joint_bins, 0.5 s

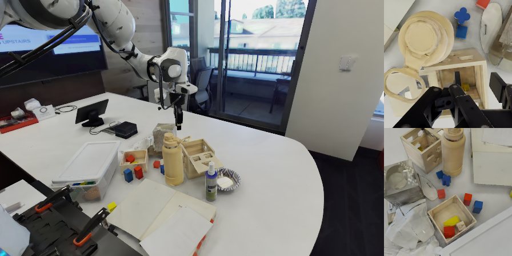R joints -8 40 2 -92 -1 129 42, 679 -74 261, -5 2 -100, 75 66 -3, 44. Camera 16 -546 658, 77 46 -45, 50 -86 -2

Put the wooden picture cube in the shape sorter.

145 126 131 115 129 136 158 128
